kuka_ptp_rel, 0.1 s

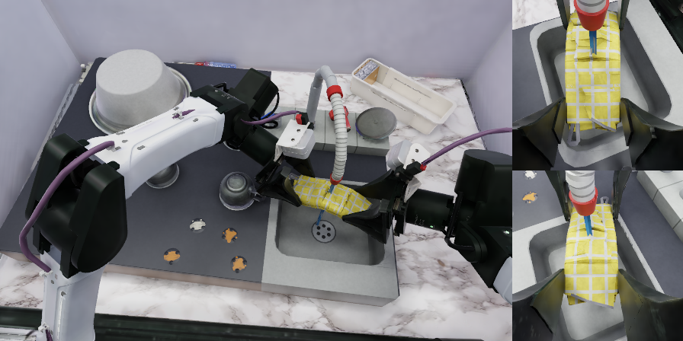R joints 0 60 33 -10 -58 -32, 261 -173 164, 43 84 -33, 89 -45 -2, 57. L joints -35 125 104 -47 66 65, 307 -82 146, -41 -83 -38, -90 44 3, 58. Camera 3 1 695, 52 1 -85, 1 -100 0

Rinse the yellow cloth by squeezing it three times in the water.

R: PTP_REL {A1 0.39, A2 0.47, A3 2.16, A4 -5.10, A5 1.97, A6 -2.55}
R: GRIP(16.4)
L: PTP_REL {A1 -0.11, A2 0.21, A3 1.69, A4 -2.85, A5 -1.98, A6 1.27}
L: GRIP(16.5)
